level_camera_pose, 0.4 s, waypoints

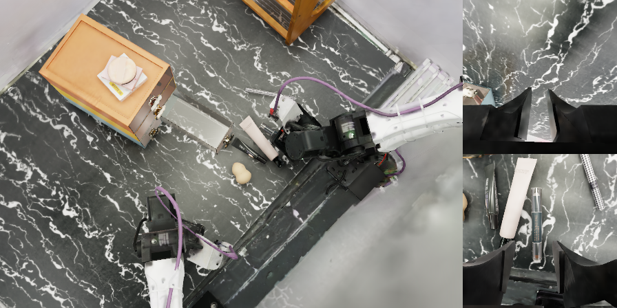R 140 1208 290, -52 77 37, 58 0 81, 56. L -139 1174 72, 11 98 14, -31 17 -94, 22. Camera 1264, 0 98 20, 100 0 0
R535802323448577537558500581056 L465794268511598514469517406022

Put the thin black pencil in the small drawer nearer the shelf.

R537807322448577537557499582037
